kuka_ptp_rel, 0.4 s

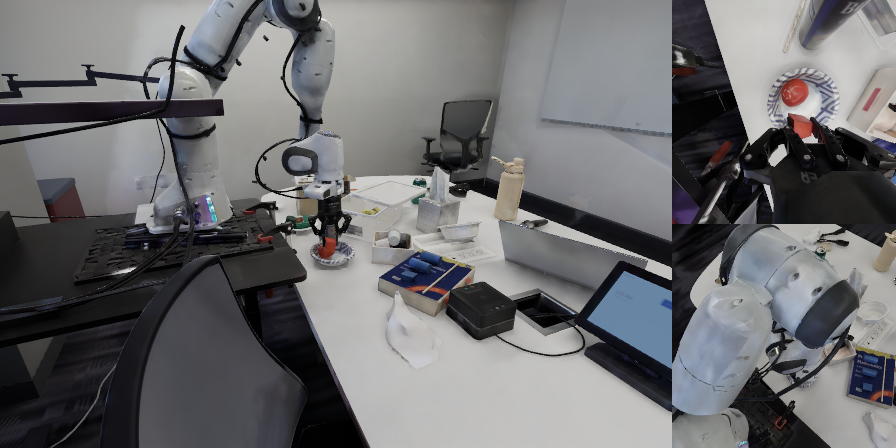R joints -10 38 7 -151 28 191 71, 358 -47 77, 0 1 -100, 97 -24 0, 38. Camera -42 -1002 580, 37 84 -39, 92 -40 0

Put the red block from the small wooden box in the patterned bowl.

PTP_REL {A1 -0.39, A2 2.09, A3 0.23, A4 1.24, A5 -0.23, A6 0.91, A7 -0.12}
GRIP(0.0)
